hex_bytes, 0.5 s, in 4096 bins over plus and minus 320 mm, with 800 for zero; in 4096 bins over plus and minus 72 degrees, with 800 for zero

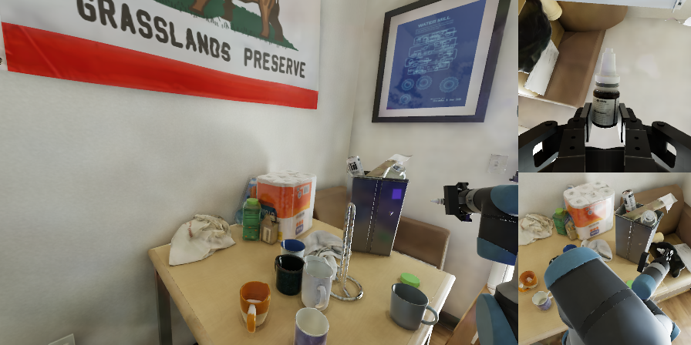R 711 238 748, 32 33 89, 1 -94 34, 24. Camera 540, 1 20 98, 100 -4 0

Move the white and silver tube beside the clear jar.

8ABABF850546842526D9A
